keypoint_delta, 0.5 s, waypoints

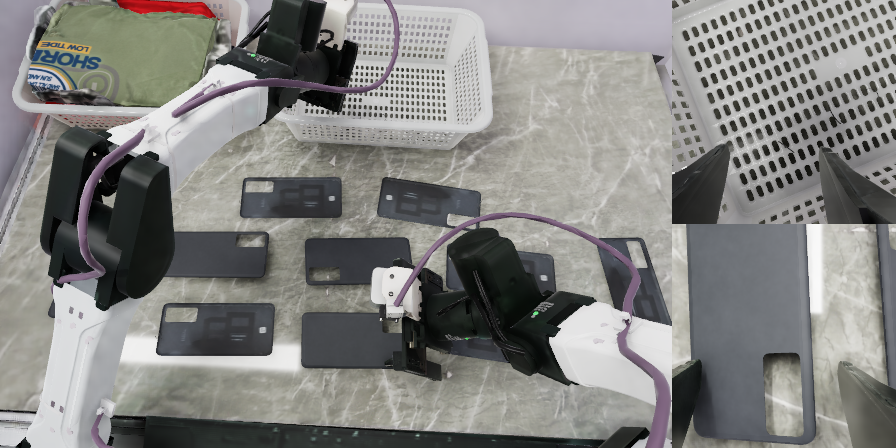R 81 675 182, -79 61 7, 5 -6 100, 85. L -12 606 562, 36 60 71, 90 0 -44, 57. Camera 702, 0 89 46, 100 0 0

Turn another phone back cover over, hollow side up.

R491495502494481482484485492 L494437482513466518505465523
